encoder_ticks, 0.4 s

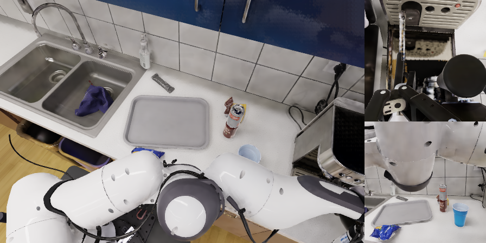R joints -43 74 -62 -59 113 87 -113, 434 -698 313, 80 15 -59, -18 98 0, 84. Camera 86 -300 1003, 49 21 -84, 39 -92 0
1560,2893,1343,1374,3335,3035,763,84

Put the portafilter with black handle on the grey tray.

1564,2890,1343,1367,3334,3035,761,23
